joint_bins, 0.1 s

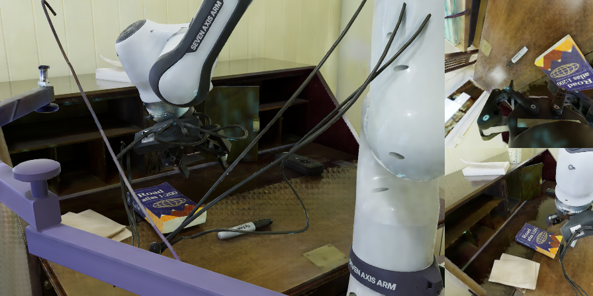R joints 44 0 -27 -141 -36 128 92, 444 43 104, 3 -48 -88, 74 60 -30, 88. Camera -390 557 468, 79 -53 -30, -55 -83 0

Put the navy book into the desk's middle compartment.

131 127 132 124 118 124 119 254
